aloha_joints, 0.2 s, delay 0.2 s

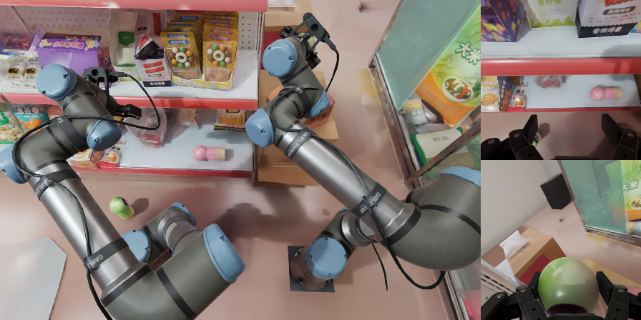R joints -43 -77 -98 -62 33 81, 576 -216 713, 81 -39 -44, -57 -71 -42, 78. L joints -46 -54 -111 -86 71 40, 375 356 574, 47 -3 -88, 0 -100 4, 88. Camera -169 -32 1239, 51 1 -86, 4 -100 1
[-0.808, -0.941, -1.931, -1.505, 1.243, 0.693, 1.00, -0.754, -1.348, -1.709, -1.084, 0.570, 1.416, 0.89]

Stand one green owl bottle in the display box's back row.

[-0.808, -0.941, -1.931, -1.505, 1.243, 0.693, 1.00, -0.823, -1.397, -1.742, -1.032, 0.546, 1.395, 0.44]
